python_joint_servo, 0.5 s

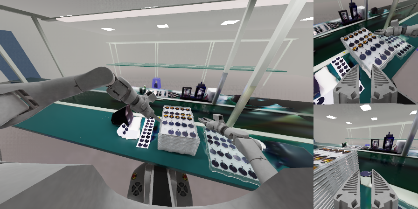R joints -86 -24 14 -86 15 -18 26, 426 -397 114, 92 17 -35, 18 -98 -1, 43. L joints 13 62 68 -128 -108 60 27, 246 23 260, 38 -47 -80, -77 -64 0, 47. Base. Camera -236 24 658, 86 1 -51, 1 -100 0
right.servo_j([-1.502, -0.412, 0.244, -1.496, 0.263, -0.321, 0.461])
right.gripper.move(0.043)
left.servo_j([0.228, 1.082, 1.182, -2.232, -1.889, 1.046, 0.473])
left.gripper.move(0.047)
base.move(0.000, 0.000, 0.000)

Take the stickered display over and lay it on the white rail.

right.servo_j([-1.333, -0.319, 0.141, -1.181, 0.169, -0.175, 0.343])
right.gripper.move(0.040)
left.servo_j([0.195, 1.091, 1.223, -2.236, -1.887, 1.028, 0.463])
